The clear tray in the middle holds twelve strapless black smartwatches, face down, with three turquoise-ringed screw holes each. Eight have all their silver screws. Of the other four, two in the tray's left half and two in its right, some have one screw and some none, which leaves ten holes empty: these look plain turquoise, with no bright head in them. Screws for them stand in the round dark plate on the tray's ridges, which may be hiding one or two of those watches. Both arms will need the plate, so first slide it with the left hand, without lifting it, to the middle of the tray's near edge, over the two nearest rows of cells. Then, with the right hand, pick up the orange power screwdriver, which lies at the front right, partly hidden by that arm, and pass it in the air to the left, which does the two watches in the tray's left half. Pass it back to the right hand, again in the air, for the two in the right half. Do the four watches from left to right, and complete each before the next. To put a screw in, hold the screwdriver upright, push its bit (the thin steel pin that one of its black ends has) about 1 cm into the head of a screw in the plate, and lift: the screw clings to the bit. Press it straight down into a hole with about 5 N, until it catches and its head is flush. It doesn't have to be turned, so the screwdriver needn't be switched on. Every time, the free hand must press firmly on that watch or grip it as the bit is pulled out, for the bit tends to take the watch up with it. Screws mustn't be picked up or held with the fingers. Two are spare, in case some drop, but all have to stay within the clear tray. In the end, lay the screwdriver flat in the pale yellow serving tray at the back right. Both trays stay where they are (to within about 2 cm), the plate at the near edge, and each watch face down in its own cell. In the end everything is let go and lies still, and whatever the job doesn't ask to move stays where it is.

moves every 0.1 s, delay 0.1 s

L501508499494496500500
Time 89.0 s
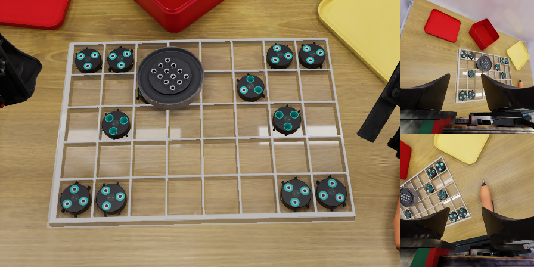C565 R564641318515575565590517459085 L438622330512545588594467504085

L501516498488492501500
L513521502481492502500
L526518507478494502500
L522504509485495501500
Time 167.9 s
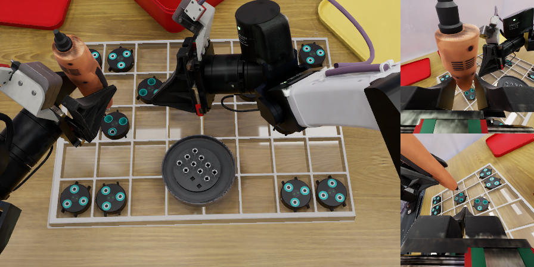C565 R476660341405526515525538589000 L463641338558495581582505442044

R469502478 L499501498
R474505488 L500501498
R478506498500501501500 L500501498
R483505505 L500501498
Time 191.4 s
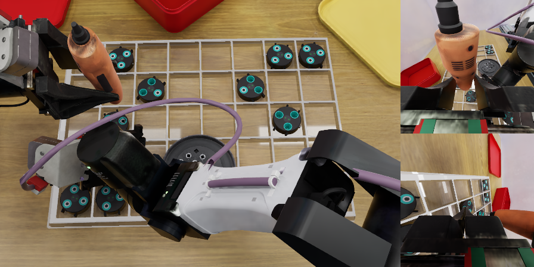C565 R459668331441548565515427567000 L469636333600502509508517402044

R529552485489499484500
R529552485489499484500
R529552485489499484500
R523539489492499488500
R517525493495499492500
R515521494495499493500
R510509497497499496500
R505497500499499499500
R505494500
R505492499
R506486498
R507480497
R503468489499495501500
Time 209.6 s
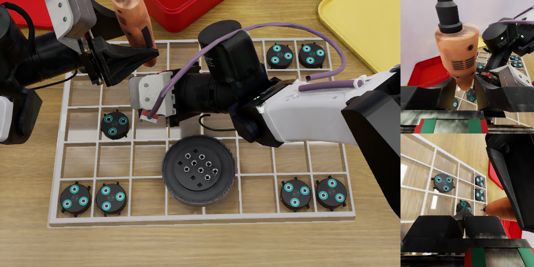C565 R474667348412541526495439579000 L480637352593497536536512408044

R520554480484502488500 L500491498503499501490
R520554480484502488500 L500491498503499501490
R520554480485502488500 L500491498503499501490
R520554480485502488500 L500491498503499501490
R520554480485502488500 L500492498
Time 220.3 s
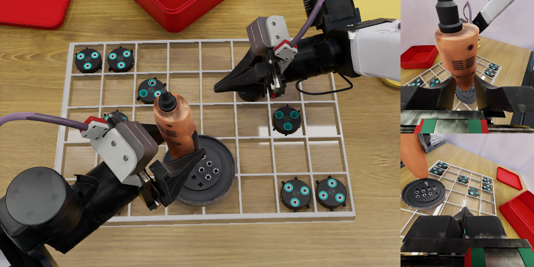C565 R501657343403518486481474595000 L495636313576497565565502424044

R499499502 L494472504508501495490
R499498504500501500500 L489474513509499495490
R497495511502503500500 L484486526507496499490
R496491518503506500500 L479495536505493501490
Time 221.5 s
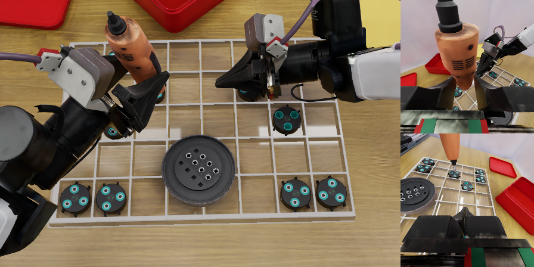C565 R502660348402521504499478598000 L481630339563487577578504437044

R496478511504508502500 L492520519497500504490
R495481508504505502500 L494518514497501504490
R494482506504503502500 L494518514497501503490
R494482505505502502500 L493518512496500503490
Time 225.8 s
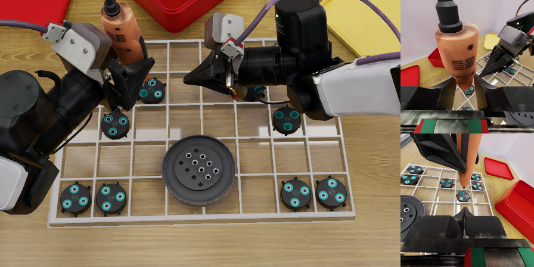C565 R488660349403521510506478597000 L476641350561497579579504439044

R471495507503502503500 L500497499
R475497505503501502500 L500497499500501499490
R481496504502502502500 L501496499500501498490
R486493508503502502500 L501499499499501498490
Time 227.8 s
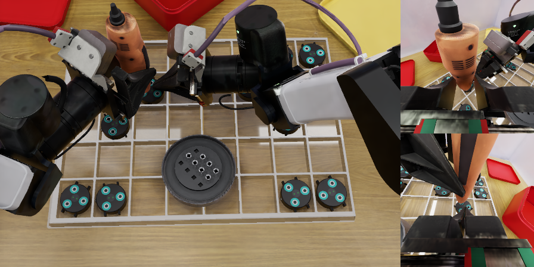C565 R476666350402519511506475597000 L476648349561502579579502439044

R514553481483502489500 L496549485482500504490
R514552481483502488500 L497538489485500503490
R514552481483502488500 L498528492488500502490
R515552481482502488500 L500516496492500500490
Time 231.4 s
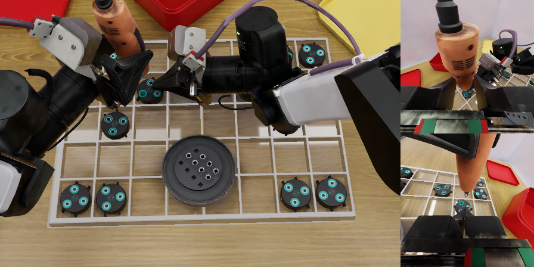C565 R476666350402518510506475597000 L476635349562491578579502438044

R514552481482502488500
R514552481482502488500
R514552481482502488500 L500504500499500501490
R514552481482502488500 L500509501498500503490
R514552481482502488500 L500513501497500504490
R515552481482502488500 L500517502496499504490
R515552481482502488500 L500518502495500504490
R514552481482502488500 L500521502495500505490
R514552481482502488500 L501525502494500506490
R514552481482502488500 L500528502493499506490
R515552481482502488500 L500528502493499506490
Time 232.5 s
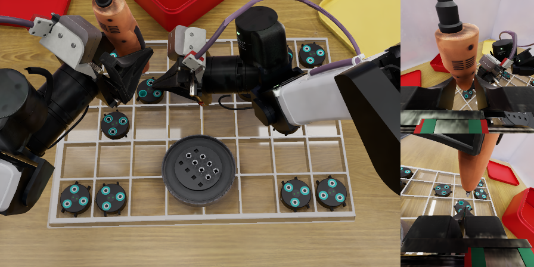C565 R476666350402518510506475597000 L476635349562491578579503438044

R515552481482502488500 L501530502492500506490
R515552481482502488500 L501531502492500506490
R514552481482502488500 L501529501492500506490
R514552481482502488500 L501527501493500505490
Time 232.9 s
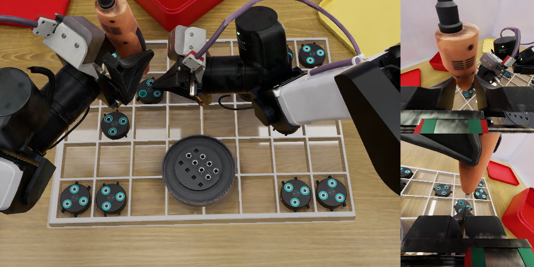C565 R476666350402518510506475597000 L476637350562493578579503438044

R515552481482502488500 L501524500494500505490
R514552481482502488500 L501523500494500505490
R514552481482502488500 L501522500495500505490
R515552481482502488500 L501522500494500505490
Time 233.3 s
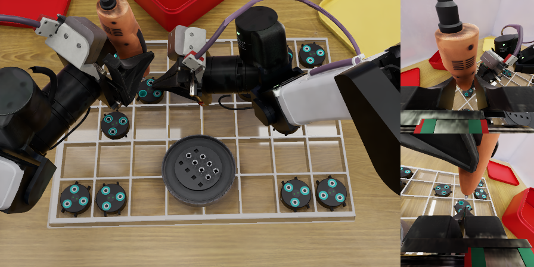C565 R476666350402518510506475597000 L476638350562495578579503438044

R515552481482502488500 L501520500495500504490
R514552481482502488500 L501515499496500503490
R514552481482502488500 L501507500
R515552481482502488500
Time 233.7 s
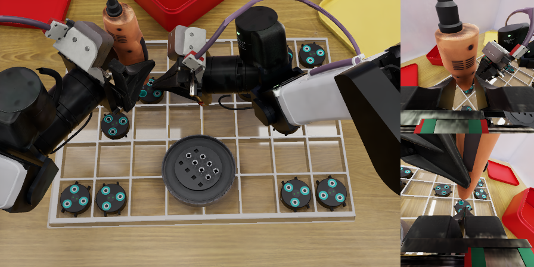C565 R476666350402518510506475597000 L476644350562501578578503438044

R515552481482502488500 L499498500
R514552481482502488500 L499497500
R514552481482502488500 L499497500
R515552481482502488500 L500497500
R515552481482502488500 L500497500
R514552481482502488500 L500498500
R514552481482502488500 L500497500
R515552481482502488500 L500497500
R515552481482502488500 L500498500
R514552481482502488500 L500498500
R515552481482502488500 L500498500
R514552481482502488500 L500498500
R514552481482502488500 L500498500
R515552481482502488500 L501498500
R514552481482502488500 L501498500
R514552481482502488500
R514552481482502488500 L501499500500500499490
R515552481482502488500 L501503500
R514552481482502488500 L501507500498500499490
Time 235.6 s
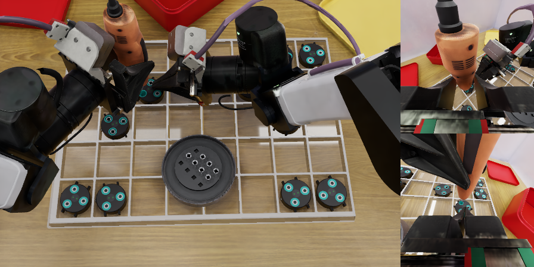C565 R476666350402518510506475597000 L476644350562501579579504438044

R514552481482502488500 L501511500497500499490
R515552481482502488500 L501517500495500500490
R515552481482502488500 L500521500493500501490
R514552481482502488500 L500523499493500501490
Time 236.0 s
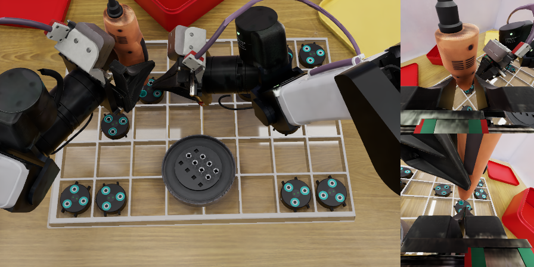C565 R476666350402518510506475597000 L476645350562502579579503438044

R514552481482502488500 L500525498492500501490
R514552481482502488500 L500528496490500502490
R515552481482502488500 L498530494489500502490
R515552481482502488500 L497533492488500503490
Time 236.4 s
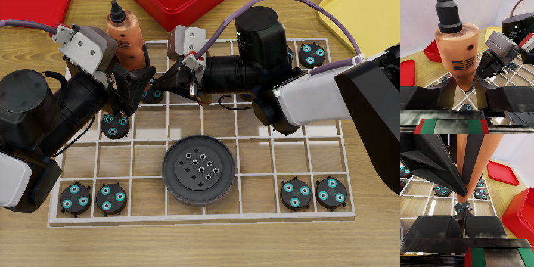C565 R476666350402518510506475597000 L476648350562504579579502438044

R515552481482502488500 L496539489486500504490
R515552481482502488500 L496545487484500505490
R515552481482502488500 L495548485484500506490
R514552481482502488500 L494551484482500506490
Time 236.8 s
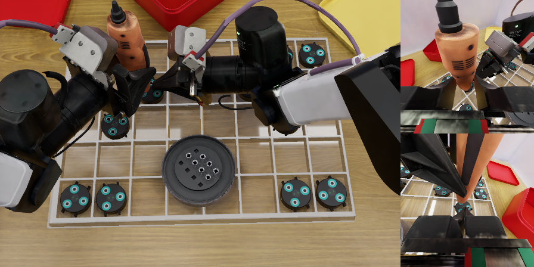C565 R476666350402518510506475597000 L476648350562504579579501438044

R514552481482502488500 L494551484482500506490
R514552481482502488500 L494549484483500506490
R515552481482502488500 L495546484484500506490
R515552481482502488500 L495544485485500505490
R514552481482502488500 L496531489489500504490
R514552481482502488500 L497518493493500502490
R515552481482502488500 L499508496497500501490
R515552481482502488500 L500497500500500500490
R514552481482502488500 L500493499501500499490
R515552481482502488500 L500488500502500499490
R515552481482502488500 L500483499504500499490
R514552481482502488500 L500478499505500498490
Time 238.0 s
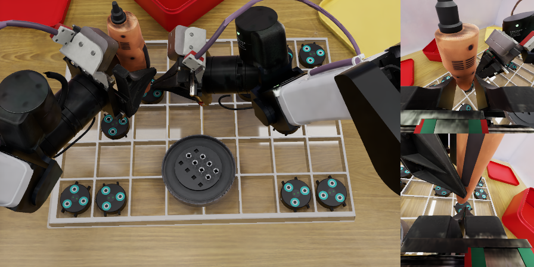C565 R476666350402518510506475597000 L476647350562503579579502438044

R514552481482502488500 L499472498506500498490
R514552481482502488500 L499469497507500497490
R515552481482502488500 L499470497507500497490
R515552481482502488500 L499474497506500498490
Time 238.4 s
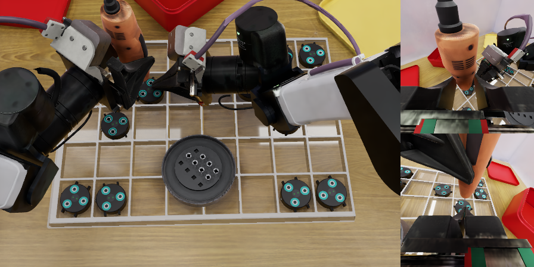C565 R476666350402518510506475597000 L476640350562496579579504439044

R515552481482502488500 L499485498503500499490
R515552481482502488500 L499492498
R514552481482502488500 L500497499
R514552481482502488500
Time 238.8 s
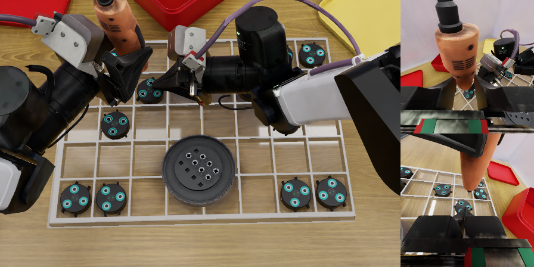C565 R476666350402518510506475597000 L476635350561492578579505439044

R515552481482502488500
R515552481482502488500
R514552481482502488500
R515552481482502488500
R515552481482502488500
R514552481482502488500 L500503500
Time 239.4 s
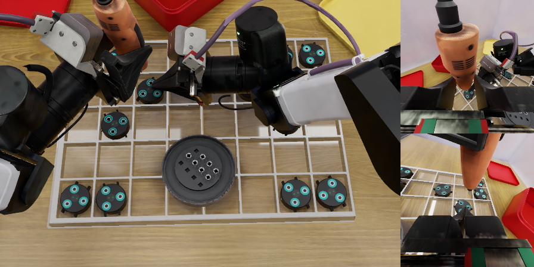C565 R476666350402518510506475597000 L476634350561491578579505439044

R514552481482502488500 L500503500
R515552481482502488500 L500502500
R515552481482502488500
R515552481482502488500
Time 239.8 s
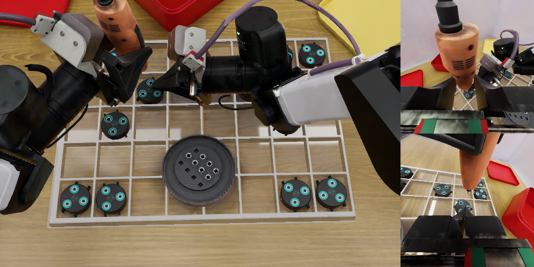C565 R476666350402518510506475597000 L476635349562493578579505439044

R515552481482502488500
R511538486487502491500
R507524490491501494500
R507523491491501494500
R505513494493501496500
R502501499496501497500
R502498499497501498500
R502496498497501498500
R503491497497500498500
R504485496497500498500
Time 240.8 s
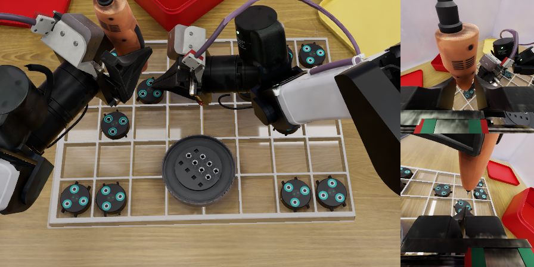C565 R476666350402518510505475597000 L476635349562493579579505439044

R509474496497500498500 L501501499500501500490
R514463497497500499500 L502503498499502500490
R523454493496501500500 L507505494498505501490
R531452488495501501500 L511507490497509502490
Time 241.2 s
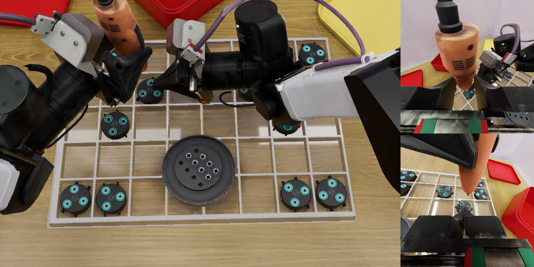C565 R476662350403520510505478597000 L476635349562493579579505439044

R532464485493501500500 L512508490496510502490
R536472481491501500500 L517506485496514503490
R537477477489501499500 L520503482496516503490
R538479472487501499500 L522499480497518502490
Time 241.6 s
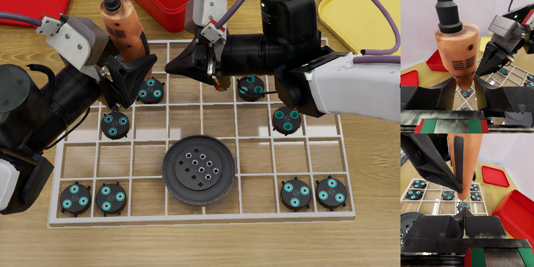C565 R484650347403519512508480598000 L478636347567496574574504433044

R538472472488501499514 L525495478498519502490
R537468473489502500507 L527495477498521502490
R535471472488501500506 L527497476497521503490
R533472470488501500516 L527497475497521503490
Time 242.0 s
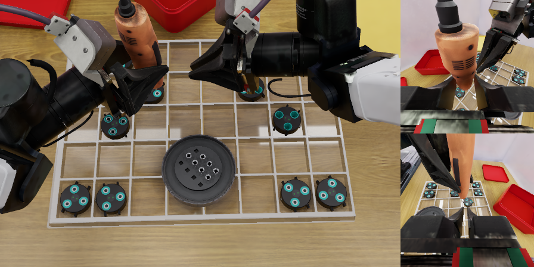C565 R493641342403520514512487598007 L484635342577497563563504423044

R530471469488501500521 L527498475496521503490
R528473468488501500516 L526499475496521503490
R527470468489500500524 L525500475496521504490
R527470468489500500522 L524500475496521504490
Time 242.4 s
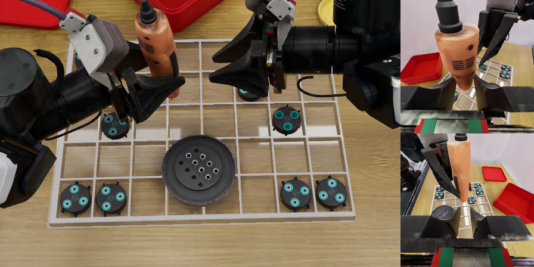C565 R500630336403520516515492599028 L490633337587499549549503413044

R526473469489500500517 L523500474497521504490
R523474472491500500524 L522499477497519503490
R520476476493500501523 L519499479498517503490
R517479481495500501516 L516500483498514503490
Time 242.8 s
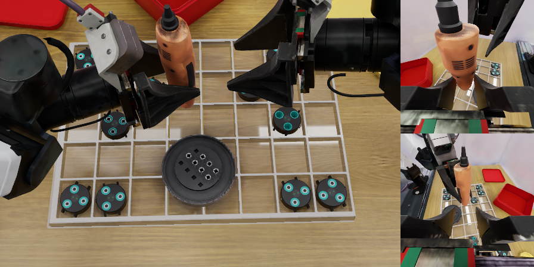C565 R507619329404520517517497598069 L497631331594502533533503406044

R514481484496500501500 L513501485498512502490
R512482487497500502500 L511503487497510502490
R510482489 L510504488497509502490
R509484491 L508505491497507503490
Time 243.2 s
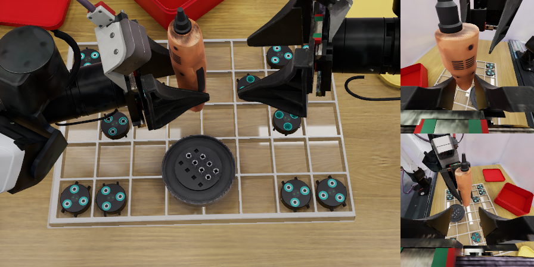C565 R509616327404520518518498598070 L499629329596501526526504404044

R508484492499499502505 L508505492497507503490
R508484492500499502505 L507506492497506503490
R508483492 L508505492497506502490
R508482492501500502500 L508505492497507502490
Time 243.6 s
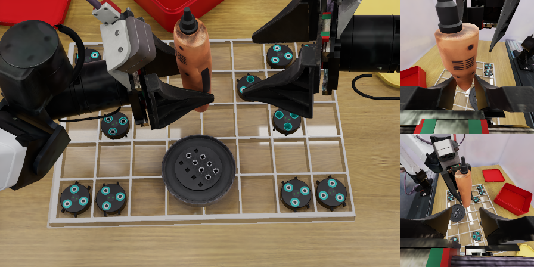C565 R510613326404520519519499598074 L501628328597502523523505403044

R507483492 L508505492497506502490
R506486493 L506506494497505502490
R506490494 L505509494496504503490
R505492496 L504511495496504503490
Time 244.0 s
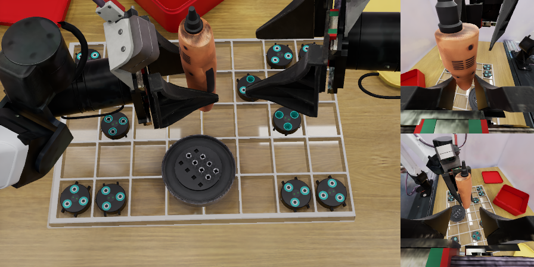C565 R511611325404519519519498598074 L502627327598501521520506402044

R505492496 L503510495496504503490
R505492495 L503510495496504502490
R505492495 L503510495496503502490
R504493496 L502510496496503502490
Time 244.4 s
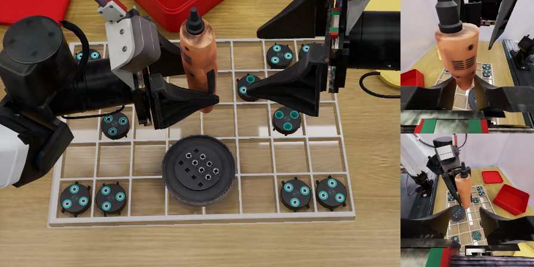C565 R511610325404519519520498598074 L502627327598501519519505402044

R502494496 L502509498497502502490
R501498498 L501507499498501502490
R500501499 L500504500
hold
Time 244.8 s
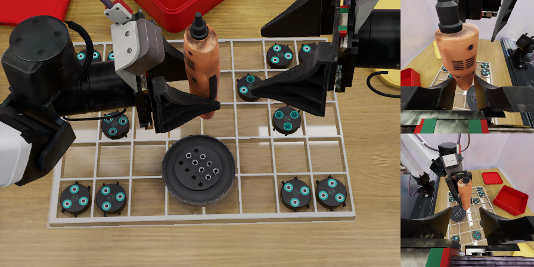C565 R512608324403518519519498598074 L503629326598504517517502401044

hold
hold
L500498500
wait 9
R497503496500495500500 L501500494500506500490
R494505493500490499500 L501501487500513500490
R487508492500484499500 L500502486499519500490
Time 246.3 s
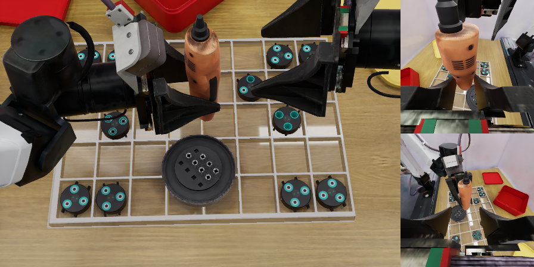C565 R512608324403518518518499598074 L503629325599504515515503401044

R481508494500480499500 L498504489499522501490
R476506498501479500500 L497507495498522501490
R472503498501478500500 L493509500497520502490
R472500499502482501500 L493509502496516502490
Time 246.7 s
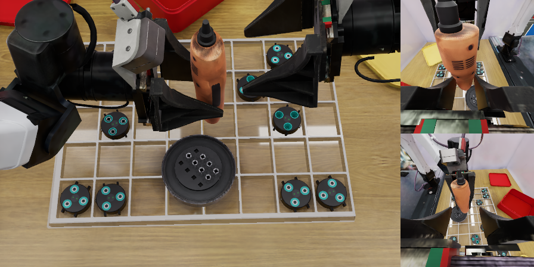C565 R507611326402519504504500600074 L505627323600503496496506400044

R476498499502486501500 L493509501495512502490
R480498498502490502500 L494510501495509502490
R485497497501492502500 L494511500494506503490
R486499495501494502500 L494512501494504503490
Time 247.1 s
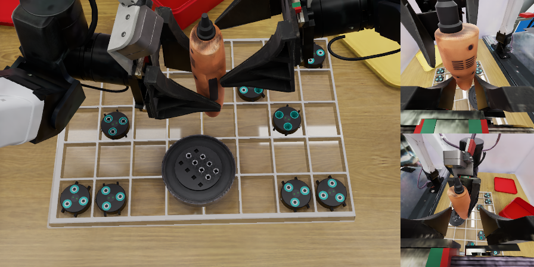C565 R501610328402519493493498600074 L505626324599502484484508402044

R487500494501494501500 L493512501494502503490
R487501493500495501500 L493513502493501503490
R485501494500495501500 L494512502493500503490
R487501494500496501500 L496512503493499503490
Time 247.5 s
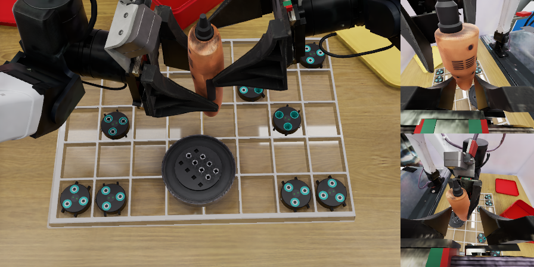C565 R499611328402519491491498600074 L504626323598503481481509402044

R486501493501496501496 L497511503494499502490
R487501494500496501500 L497508502495499502490
R490502497 L497505502497499501490
R493503498 L498501500
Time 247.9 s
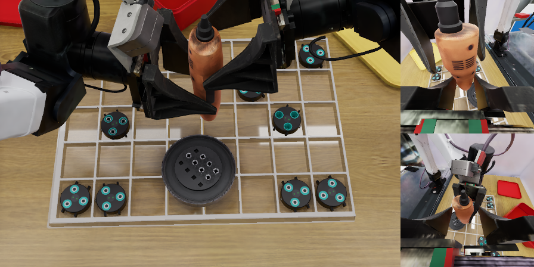C565 R496611326402518488487498599071 L503629324598504482481503402044

R494502499 L499499500
R495500498
R495500498
R495500498
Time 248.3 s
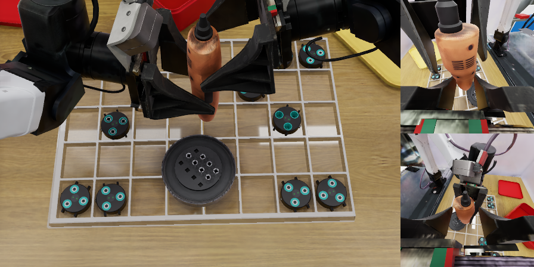C565 R495611326402518488487499599071 L503629324598504482482502402044

R496500499
R497500499
hold
R500497500
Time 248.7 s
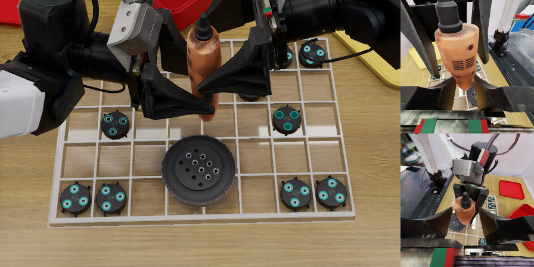C565 R494612326403518487486499599071 L503629324598504482482502402044

R500497500
R500498500
hold
hold
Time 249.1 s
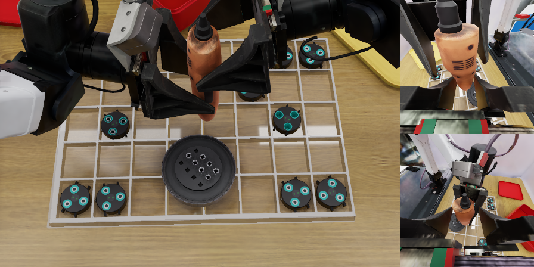C565 R494611326402518487486498599071 L503629324598504482482503402044

hold
hold
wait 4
R501501500500500500464
R501501499500500500464
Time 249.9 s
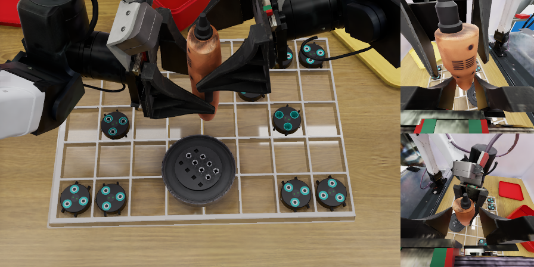C565 R494611326402518486486498599066 L503629324598504482482503402044

R501501500500500500474
R500501500501501500486
R500501500501501500486
R501501500501501500486
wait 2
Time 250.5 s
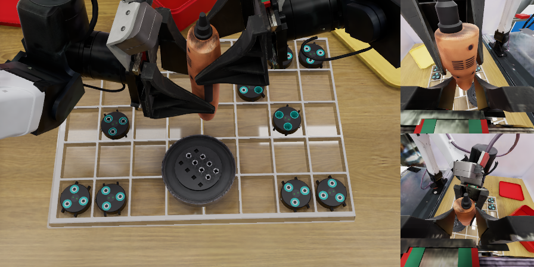C565 R494611326403517486486499599050 L503629324598504482482503402044

hold
hold
hold
hold
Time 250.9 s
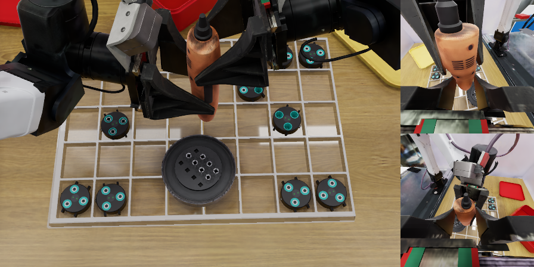C565 R494611325402517486486499599050 L503629324598504482482502402044

hold
hold
hold
L500499500500500500506
hold
